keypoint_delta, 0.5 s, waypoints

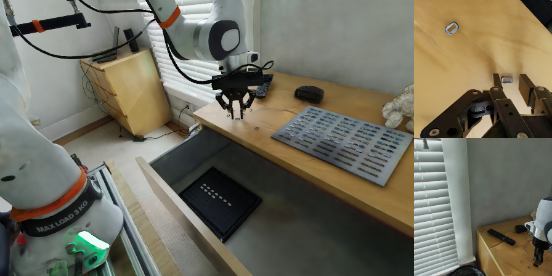R 46 387 618, 0 100 0, -99 0 14, 27. Camera 407, -10 60 79, 99 16 0

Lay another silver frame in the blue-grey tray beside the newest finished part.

R500507500496501501505501500
